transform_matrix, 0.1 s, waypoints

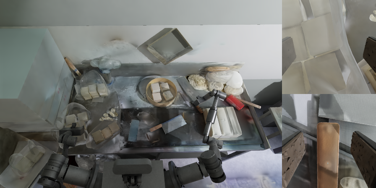R 610 -581 57, 18 10 -98, 44 -90 -1, 52. L 365 454 148, 54 2 -84, 2 -100 -1, 78. Camera -99 -24 1400, 52 -2 -85, -2 -100 1
right matrix: 0.878 0.441 0.184 0.610 0.430 -0.897 0.099 -0.581 0.209 -0.007 -0.978 0.057; gripper: 0.052
left matrix: 0.838 0.025 0.544 0.365 0.014 -1.000 0.023 0.454 0.545 -0.012 -0.838 0.148; gripper: 0.078

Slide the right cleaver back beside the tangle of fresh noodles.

right matrix: 0.872 0.453 0.187 0.610 0.441 -0.891 0.105 -0.581 0.214 -0.009 -0.977 0.052
left matrix: 0.838 0.024 0.545 0.365 0.014 -1.000 0.023 0.454 0.545 -0.011 -0.838 0.148
